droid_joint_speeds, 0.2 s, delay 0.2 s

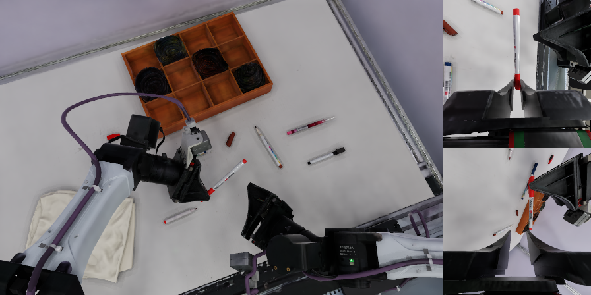R joints 69 63 28 -11 29 -68, 198 -89 118, 66 41 -63, 49 39 78, 38. L joints -30 114 78 -47 57 35, 244 15 88, -37 -77 -53, -78 -6 62, 13. Camera 152 4 755, 26 -9 -96, -34 -94 0

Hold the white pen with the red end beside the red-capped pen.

[-0.25, 0.26, 0.30, -0.29, -0.08, 0.60, 0.54, -0.02, -0.12, -0.04, 0.04, -0.55, 0.31, 1.00]
